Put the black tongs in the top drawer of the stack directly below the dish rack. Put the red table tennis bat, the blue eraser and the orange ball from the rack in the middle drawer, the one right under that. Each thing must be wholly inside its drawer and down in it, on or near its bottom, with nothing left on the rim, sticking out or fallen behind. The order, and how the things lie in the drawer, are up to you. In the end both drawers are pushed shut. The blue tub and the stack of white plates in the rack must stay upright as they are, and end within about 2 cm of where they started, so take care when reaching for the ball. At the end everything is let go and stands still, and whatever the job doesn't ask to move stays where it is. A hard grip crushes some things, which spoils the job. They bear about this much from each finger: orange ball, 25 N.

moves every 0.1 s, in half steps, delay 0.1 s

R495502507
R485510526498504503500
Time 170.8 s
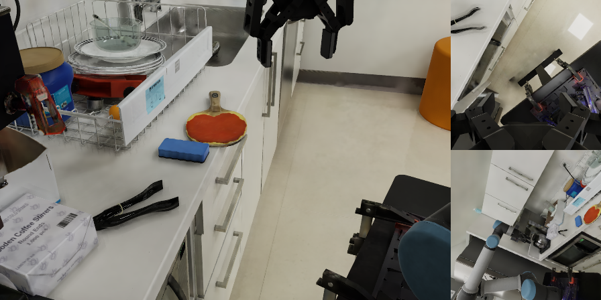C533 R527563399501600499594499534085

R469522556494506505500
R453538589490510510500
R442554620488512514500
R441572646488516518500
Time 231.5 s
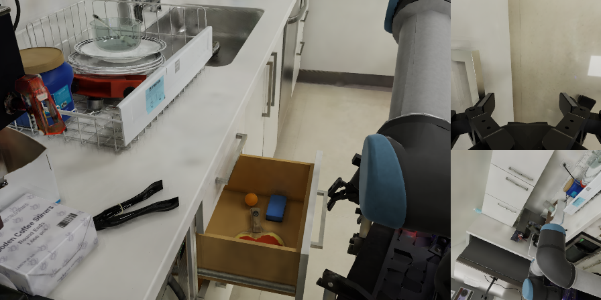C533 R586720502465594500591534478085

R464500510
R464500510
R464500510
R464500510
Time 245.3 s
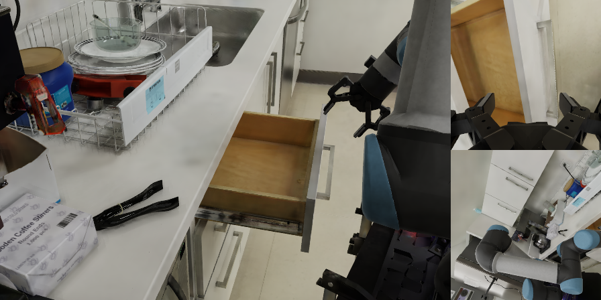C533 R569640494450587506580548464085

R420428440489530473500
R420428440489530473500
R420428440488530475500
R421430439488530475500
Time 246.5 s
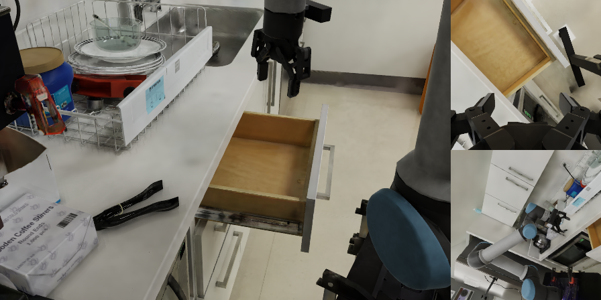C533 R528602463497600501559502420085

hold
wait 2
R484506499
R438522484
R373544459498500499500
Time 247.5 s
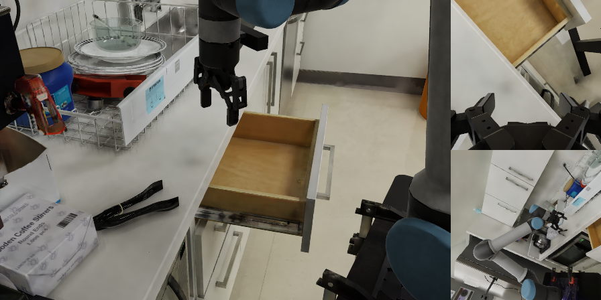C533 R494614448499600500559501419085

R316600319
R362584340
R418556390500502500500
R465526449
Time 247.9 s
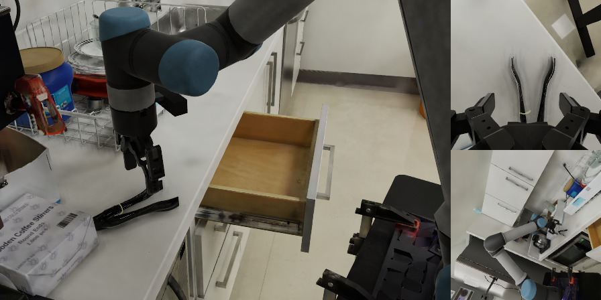C533 R463631418500600500558500418085

R492510487
R498504499
R498504499
R498504499
R498504499
hold
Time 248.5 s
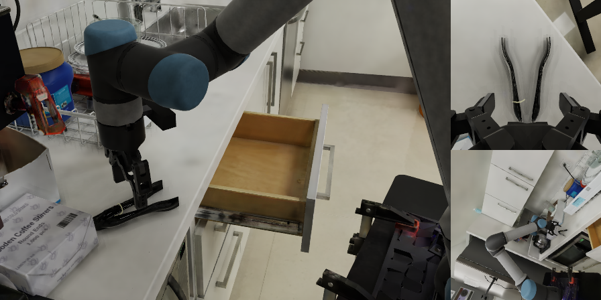C533 R460633414499600500557500418085

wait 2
R498512499
R497524498500502500500
R497524498
R501520498
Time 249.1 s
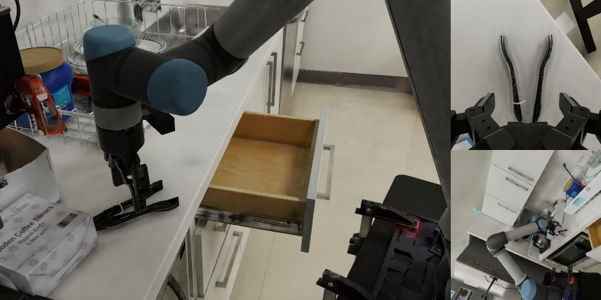C533 R459635414499600500557500418085

R503518499
R503518499
R503516499
R504510498498500499490
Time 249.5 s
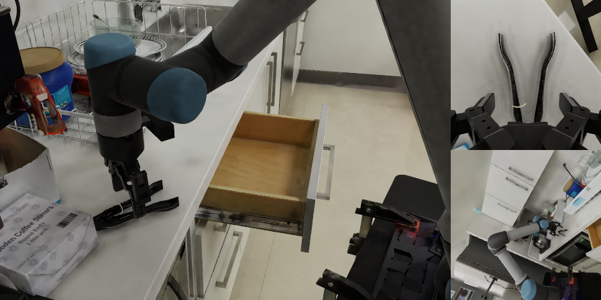C533 R459638414499600500556501417085

R504508498498500499490
R504506498498500499471
R503504499501500498480
R502502501500500500482
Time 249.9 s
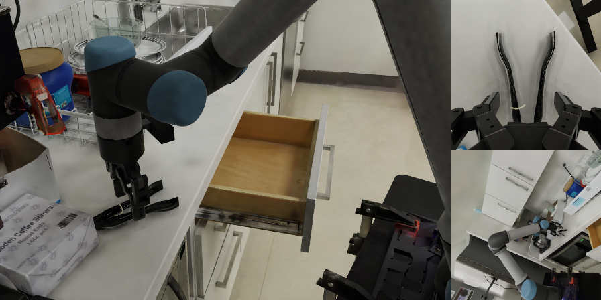C533 R459639413500600500556500417073

hold
hold
hold
hold
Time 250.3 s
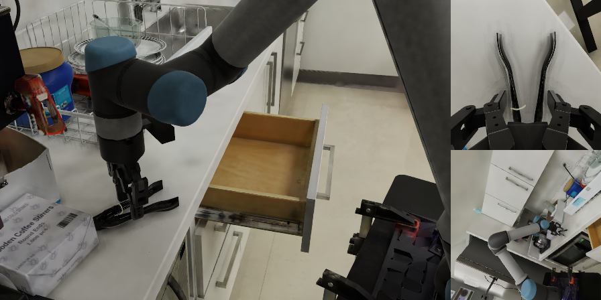C533 R459639414500600500556500417055

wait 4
R501500498500500500460
R501500498500500500460
R500498500500500500460
R500498500500500500464
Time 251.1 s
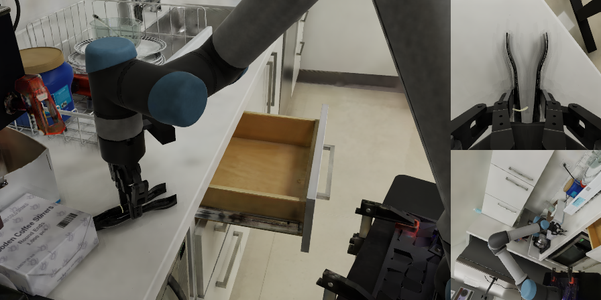C533 R459639413500600500556500417029

R500496500500500500479
R500496500500500500480
R514458500500498500480
R529420500500496500480
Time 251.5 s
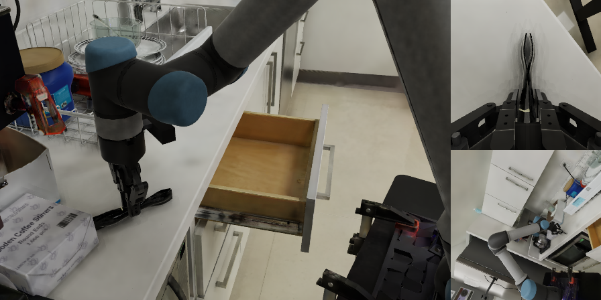C533 R460639413500600500556500417020

R552398509500488500490
R563406514500480500490
R579418523500472500490
R585424524500468500490
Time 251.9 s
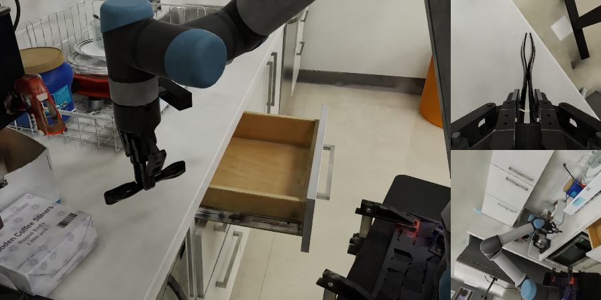C533 R469623415500600500563500423020

R590430528500468500490
R589432529500466500490
R589432529502466501490
R590432528502466501490
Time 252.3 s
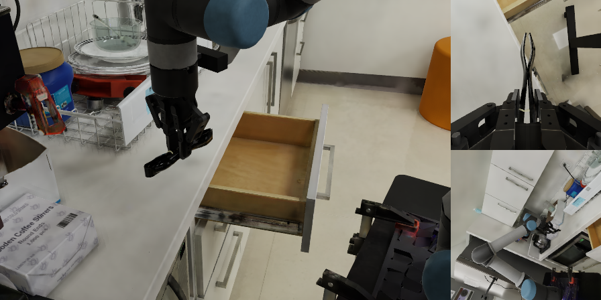C533 R484610420500600500578500438020

R590432528500468500490
R590432528500468500490
R558456518500478500490
R525480505500490500490
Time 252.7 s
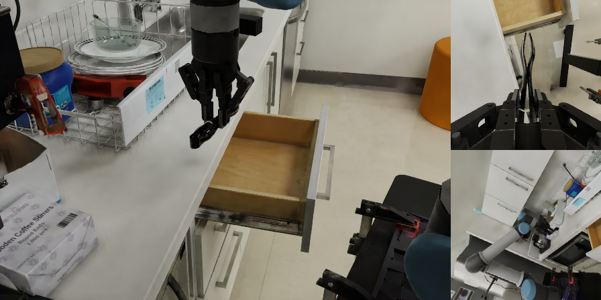C533 R500598425500600500589500455020

hold
hold
hold
hold
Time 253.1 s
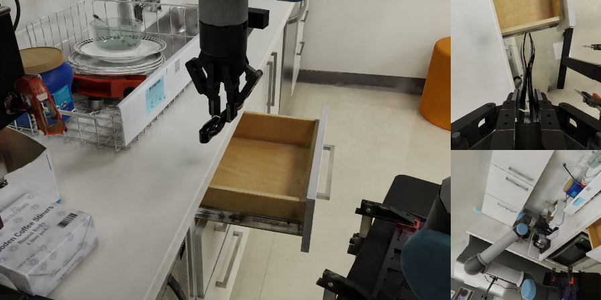C533 R502597425500600500590500457020

R498508513
R498530545
R498564591
R505598634
R517632667
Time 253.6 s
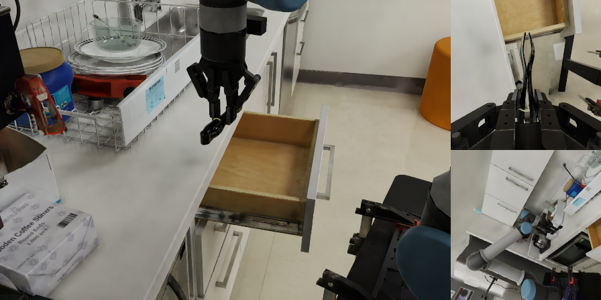C533 R502604435500600500590500457020

R537660683
R560682684
R581694672
R596698650
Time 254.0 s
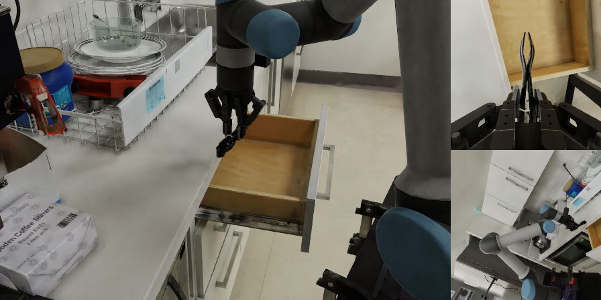C533 R509633467500600500590500457020

R602688621
R598666591
R579630561
R553584536
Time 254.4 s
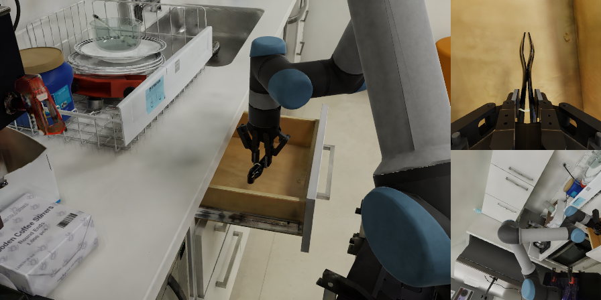C533 R527666487500600500590500457020

R523538516
R505510506
hold
hold
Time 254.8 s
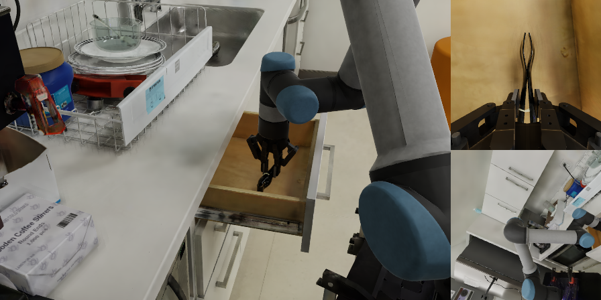C533 R531673491500600500590500457020

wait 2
R500512500
R500524500
R500526500
R500522500
R500518500
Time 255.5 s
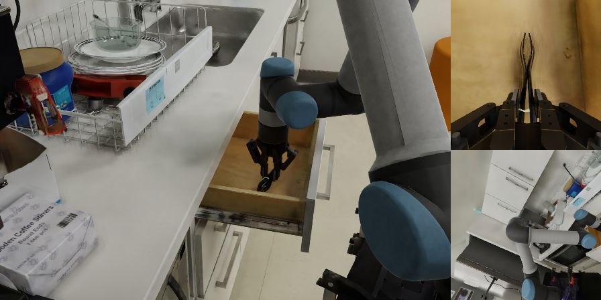C533 R531677491500600500590500457020

R500516500
R502512501
R502508501
R500506500
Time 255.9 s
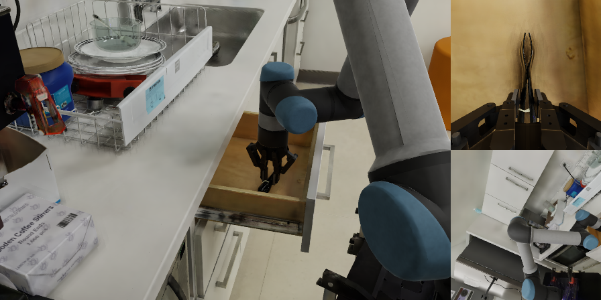C533 R531679491500600500590500457020

R500502500500500500540
R500500500500500500540
R500500500500500500540
R500500500500500500529
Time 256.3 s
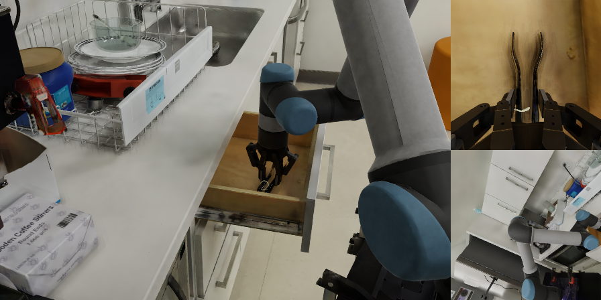C533 R531680491500600500590500457038

R500500500500500500517
hold
hold
hold
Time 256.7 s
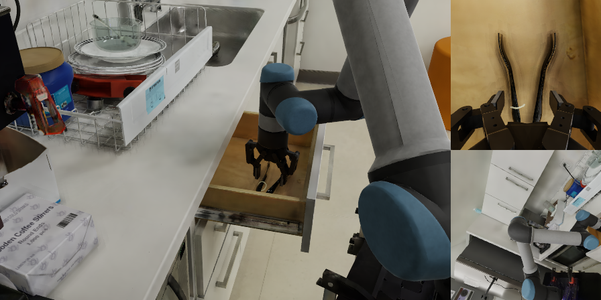C533 R531680491500600500590500457060

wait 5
R502456501
R504412501
R518380498
R532384493501498503500
R553392493502494511525
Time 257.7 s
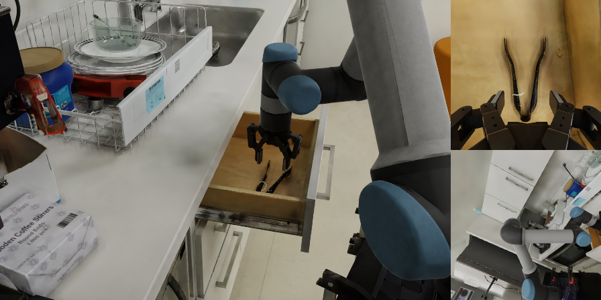C533 R533665491500600500590500457060

R566400492502490518525
R579408494502486526522
R582410493504482527510
R584412494504482529500
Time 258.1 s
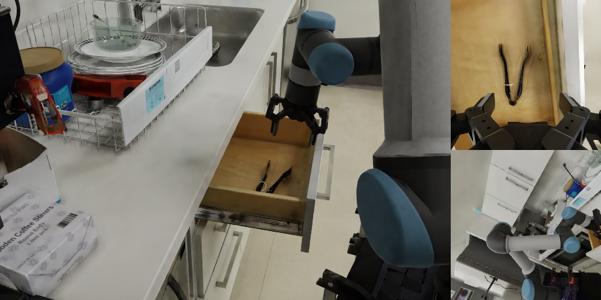C533 R545648490488599501592511463085

R584414494502482528500
R584414494502482528500
R584414494502482528500
R552444495502490518500
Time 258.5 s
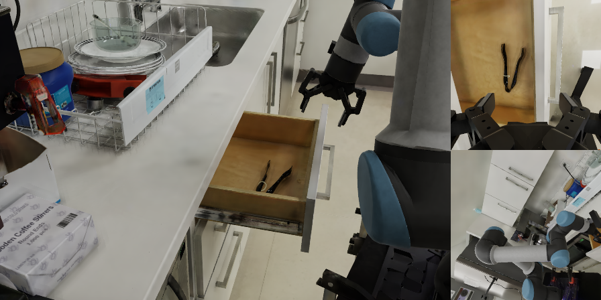C533 R560632489470596500592529474085

R522476496502496508500
hold
hold
hold
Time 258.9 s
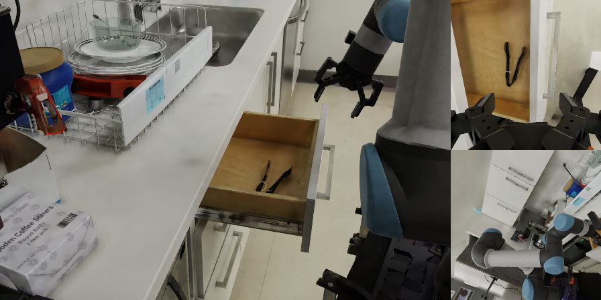C533 R565627489465594500591534478085

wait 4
R508512506
R529548525
R556598546
R580646557
R595676553
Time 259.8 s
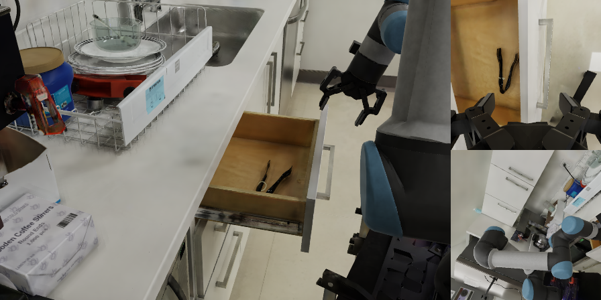C533 R571638494465594500591534478085

R598690541
R591684523
R574658509
R548606501
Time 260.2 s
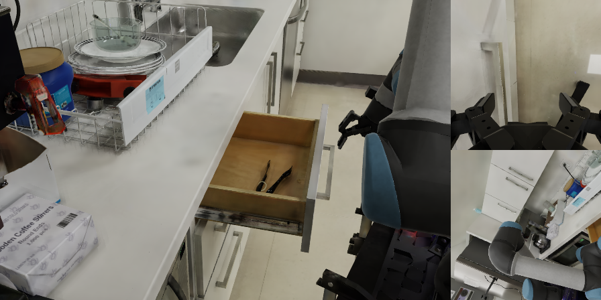C533 R588670500465594500591534478085

R522550500
R506514502
R502504501
R502504501
